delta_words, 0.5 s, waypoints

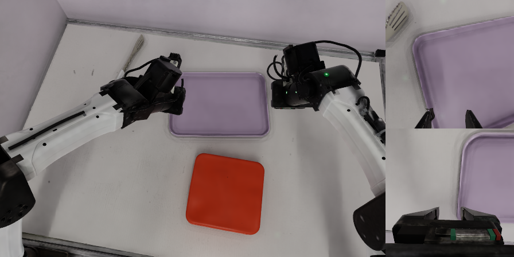R 240 662 350, 1 93 38, -100 1 0, 30. L -53 654 353, 29 81 51, 94 -14 -31, 30. Camera 758, -1 93 37, 100 1 0

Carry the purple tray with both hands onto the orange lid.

R left 19 down 10 away 20 tipaway 2 cw 1 tipleft 1 close 1 L left 27 down 19 away 21 tipnear 6 ccw 17 tipleft 9 close 1
